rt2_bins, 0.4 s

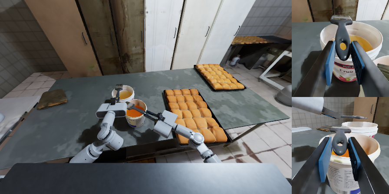R 440 -8 206, 52 85 -5, 85 -53 0, 22. L 549 205 228, 94 8 -32, 8 -100 0, 21. Base. Camera 60 0 743, 71 0 -71, 0 -100 0

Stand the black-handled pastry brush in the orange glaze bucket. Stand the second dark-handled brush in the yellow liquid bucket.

0 137 114 134 117 135 137 255 122 117 135 127 145 125 255 128 128 128
